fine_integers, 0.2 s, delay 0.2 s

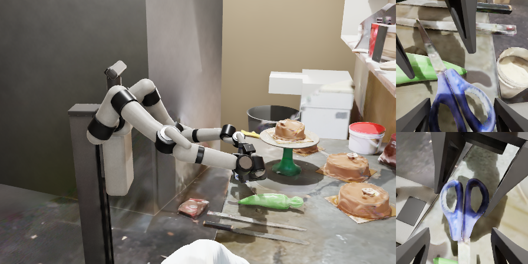R 576 -116 108, -27 72 -64, 93 36 0, 56. L 560 -66 88, -9 -85 -52, -99 11 0, 58. Base. Camera 471 -1686 871, -5 94 -34, 100 6 0
57577,-11583,10791,-13316,-19368,-6211,5609,56034,-6559,8837,15024,-16721,8379,5828,0,0,0

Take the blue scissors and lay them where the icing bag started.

57328,-11323,9800,-13383,-19318,-6197,5560,56011,-6567,8847,15027,-16722,8367,4294,0,0,3
